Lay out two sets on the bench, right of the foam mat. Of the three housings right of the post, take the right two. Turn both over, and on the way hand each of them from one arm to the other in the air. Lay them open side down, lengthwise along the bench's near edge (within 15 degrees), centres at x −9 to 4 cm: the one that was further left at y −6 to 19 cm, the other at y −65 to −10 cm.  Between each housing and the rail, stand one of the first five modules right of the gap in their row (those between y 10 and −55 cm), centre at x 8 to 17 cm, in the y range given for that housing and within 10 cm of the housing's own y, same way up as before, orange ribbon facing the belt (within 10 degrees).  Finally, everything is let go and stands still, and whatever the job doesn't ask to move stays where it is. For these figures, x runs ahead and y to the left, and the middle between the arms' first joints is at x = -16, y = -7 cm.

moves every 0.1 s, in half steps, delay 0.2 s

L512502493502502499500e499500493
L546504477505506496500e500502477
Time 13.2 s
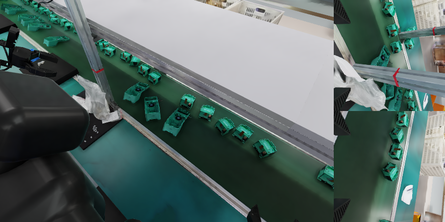C552 R586657272529556577594499465108e489641193 L374630415576560526535497406108e326620319

L591504451510512490500e498504456
L630500423512516483500e498502436
L651488397510518477500e499496424
L659472378506516472500e500490419
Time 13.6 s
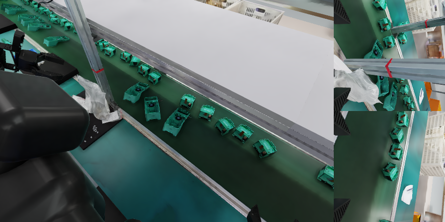C552 R586657272529556577594499465108e489641193 L387630409580553526531501405108e326620313

L651456374503510468500e503486419
L631446382497506467500e506484427
L600450404493504472500e504486444
L559466439495502484500e504490466
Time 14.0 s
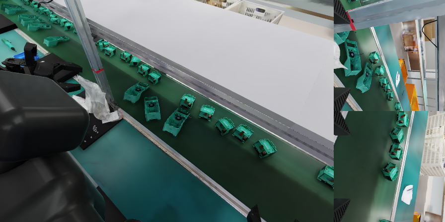C552 R586657272529556577594499465108e489641193 L417622387592533522524499403108e326619298

L523486474498502494500e502494486
L505496493
hold
hold
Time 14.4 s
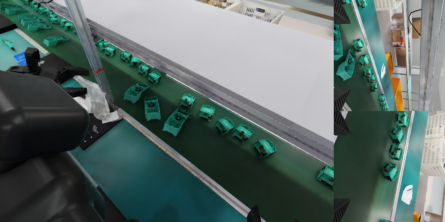C552 R586657272529556577594499465108e489641193 L428616377595525520522495403108e327617292

hold
L504500499498500497500e500502500
L520498502498498494500e502506506
L536494507497496487500e503512513
L556488507495496481500e503516523
L567488508493494478500e505520529
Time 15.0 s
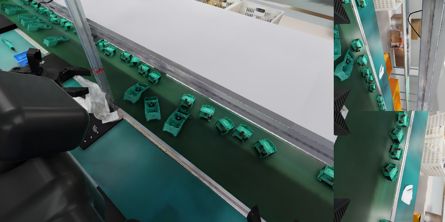C552 R586657272529556577594499465108e489641193 L430616378595522521523493403108e327618293

L576486506489492476500e506524533
L581486503485490474500e508526537
L582490497479490473500e510526538
L581498493475490474500e511524540
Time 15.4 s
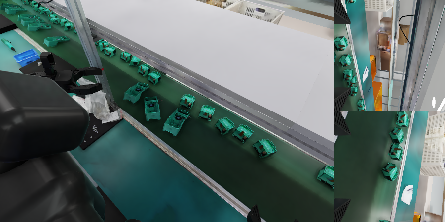C552 R586657272529556577594499465108e489641193 L443614381596508527528483406108e328622299

L575506489470490478500e511524540
L569516484466488483500e512520539
L561526480466488489500e511518537
L553534474464492493500e510516533
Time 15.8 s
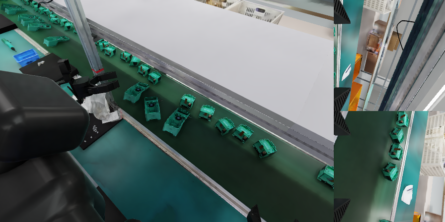C552 R586657272529556577594499465108e489641193 L458614381593499537533461414108e330626306

L545542473465492497500e511514530
L536542472469492499500e508510527
L528538471473496501500e507508522
L520532477480498503500e505506516
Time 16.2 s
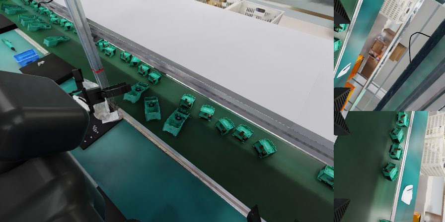C552 R586657272529556577594499465108e489641193 L467622378589506544539440430108e332629312

L512518486490498503500e503504510
L507504492e501502504
L502498496
hold
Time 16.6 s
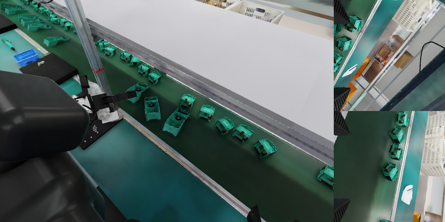C552 R586657272529556577594499465108e489641193 L471628374588513545541433438108e333630315

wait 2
L501504504e503504498
L501522514499494506500e510512497
L501550530498486514500e520524497
L502572539496482521500e533536497
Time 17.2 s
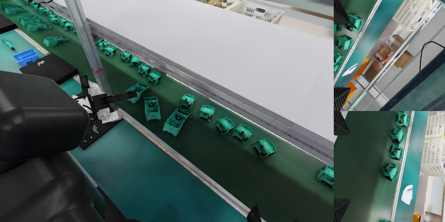C552 R586657272529556577594499465108e489641193 L471629374588513546542433439108e333631315

L505590545495478527500e544544498
L507598548496476531500e554550501
L510604543496474534500e565554502
L512602539497474535500e575556508
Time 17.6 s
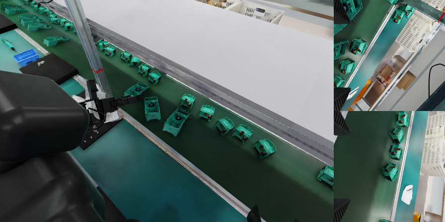C552 R586657272529556577594499465108e489641193 L471645383577529557561440448108e340638315

L518594529497476535500e581552510
L521580524500476538500e588550515
L526562517504476538500e593544518
L530542512507480535500e592536520
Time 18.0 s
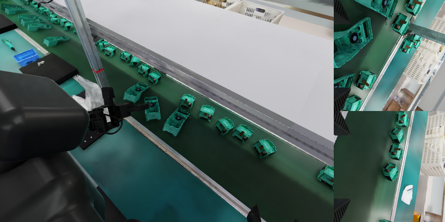C552 R586657272529556577594499465108e489641193 L472666390553548570584459464108e355648316

L529526505509484534500e589528519
L527506505511484530500e582520520
L524492502513486526500e573514519
L523486500513490520500e561508516
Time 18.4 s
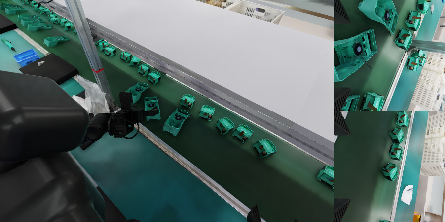C552 R586657272529556577594499465108e489641193 L476674393528555579596484477108e372655319

L518484501510492515500e545504513
L511490501506496511500e529502508
L507492502e511500504
hold
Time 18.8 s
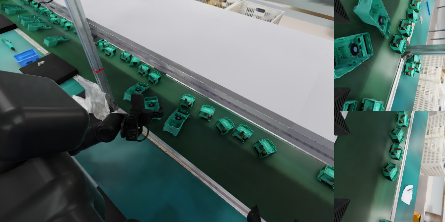C552 R586657272529556577594499465108e489641193 L479672393515552584599499483108e383657322

hold
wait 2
L501520517e501500504
L505566555496498501500e507498515
L498600588491496502500e511496527
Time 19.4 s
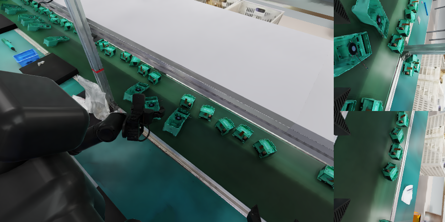C552 R586657272529556577594499465108e489641193 L480672393514552584599500483108e385657323

L490586581491496502500e510496525
L489542541e504498512
L497510510
hold
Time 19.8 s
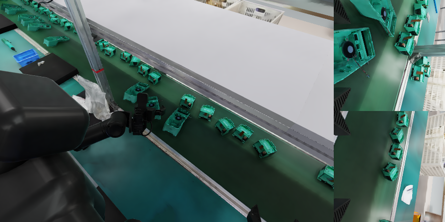C552 R586657272529556577594499465108e489641193 L480687406513555582599500485108e386656326

hold
hold
L502500499499500498460
L500500500500500500460
L500500500500500500460
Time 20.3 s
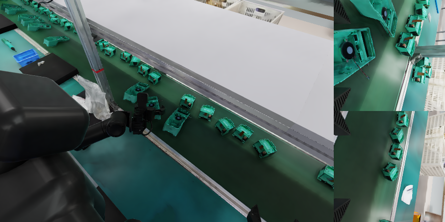C552 R586657272529556577594499465108e489641193 L479688407513556582599500485106e386656326

L500502500500500500460
L500502500500500500460
L500500500500500500460
L506492495498502497460e498498504
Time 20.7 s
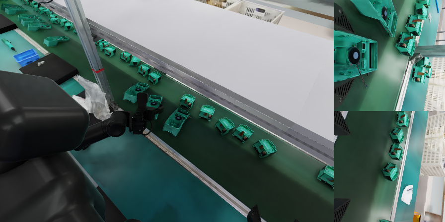C552 R586657272529556577594499465108e489641193 L480687407513556582599500485080e386656326

L519472482490506487490e493496513
L536448464484510477490e486494524
L544428453481514472490e482492529
L542430447483514475490e484492528
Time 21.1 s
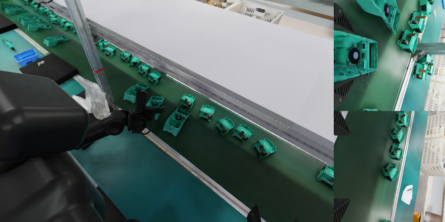C552 R586657272529556577594499465108e489641193 L482685404518559578598493482080e385656328

L527446463490510485490e489494519
L514476482497506492490e495498507
L502492496
hold
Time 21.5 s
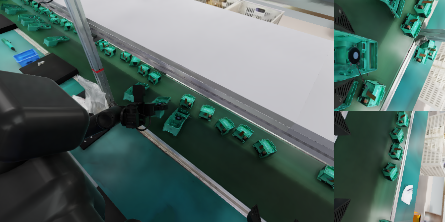C552 R586657272529556577594499465108e489641193 L489674395533564570594477476080e383655332

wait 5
L503498498499500498490e503500500
L511496491493500495490e503500500
L521492481487502487490e504500502
L530486474481504479490e502500503
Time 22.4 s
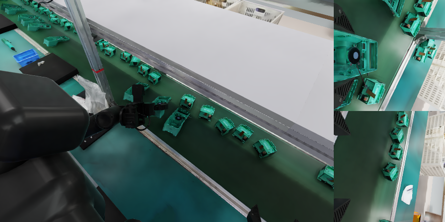C552 R586657272529556577594499465108e489641193 L489674395534564569594475476080e382654332

L538482465476504476490e502500503
L540476461471502472490e505500503
L547468453467504467490e507500505
L549462446462504464490e505500503
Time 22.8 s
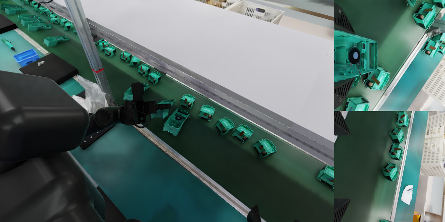C552 R586657272529556577594499465108e489641193 L495671389545568558589458480080e383654333

L548458445457504465490e508500504
L545454444454504465490e509500505
L542450444450502465490e508498507
L537450443450500468490e508498507
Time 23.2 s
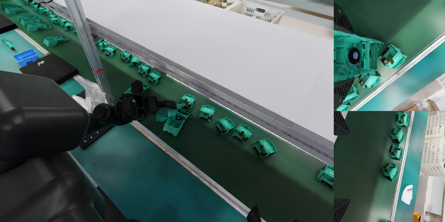C552 R586657272529556577594499465108e489641193 L505664377564568536574433494080e384654334

L534448440448502469490e509498505
L532452437446504474490e509500505
L526454442447502478490e509498505
L521456443448502479490e509498505
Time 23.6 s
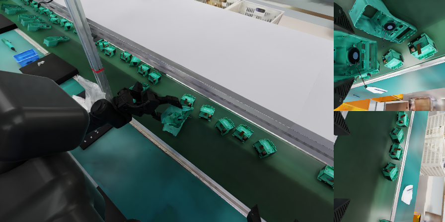C552 R586657272529556577594499465108e489641193 L512655365579561510558421522080e385654335

L517462441449506484490e507498505
L513468442453506489490e509498505
L511468449455504492490e509498505
L506472447461506495490e508498504
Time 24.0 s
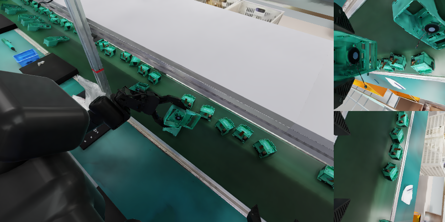C552 R586657272529556577594499465108e489641193 L516647353586549486549429550080e387654336

L505478451466506496490e508500504
L504482456470506498490e505500503
L500488464477506500490e505500503
L500488474484504500490e504500502
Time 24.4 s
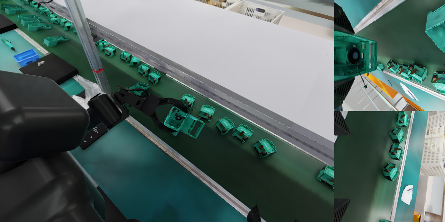C552 R586657272529556577594499465108e489641193 L517642343587541471549444567080e388653337

L501492482490502500490e503500500
L503494490e503500500
L502496493
L501498494
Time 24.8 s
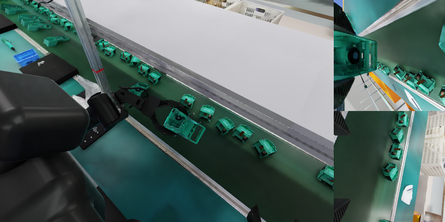C552 R586657272529556577594499465108e489641193 L517641339586538465550451571080e388653337

L501498494
L501498494
L501498494
hold
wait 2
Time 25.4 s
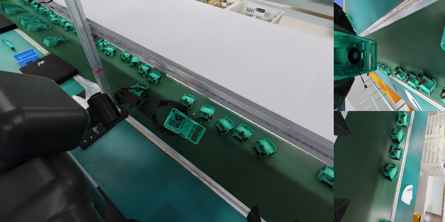C552 R586657272529556577594499465108e489641193 L517641338586538465550451571080e388653337

hold
R497496510502496499500e504500502
R491488540505488496500e514500505
R480476582509476493500e527502509
R464460617513462487500e542500515
R446450639518452484500e553500519
R426442652522446483500e560496522
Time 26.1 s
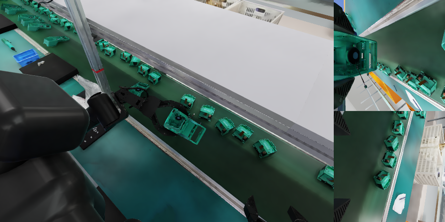C552 R583654283522552583597496477108e493641195 L517641338586538465551451571080e388653337

R405438651524440482500e567492524
R389436640522436480500e574488526
R375440623522436480500e575482528
R368444601524438482500e571478526
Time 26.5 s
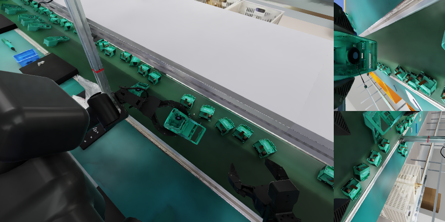C552 R566641313492537593598484514108e505640199 L517641338586538465551451571080e389653337

R367454574522440483500e568474525
R376466549519444485500e566470522
R389476526517450486500e560466519
R405484508514456489500e554466516
